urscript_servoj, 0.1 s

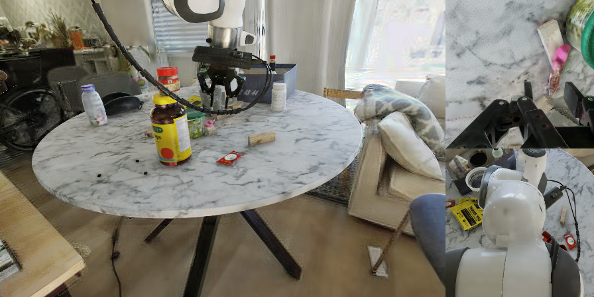R joints -28 36 8 -98 11 133 -57, 636 -202 78, 6 21 -98, -46 87 16, 41. Camera 92 -649 280, 69 57 -45, 61 -79 -6
servoj([-0.4917, 0.6293, 0.1414, -1.7146, 0.1910, 2.3230, -0.9995])
rq_move(135)

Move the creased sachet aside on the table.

servoj([-0.5045, 0.6635, 0.1715, -1.6661, 0.1949, 2.2832, -1.0933])
rq_move(137)
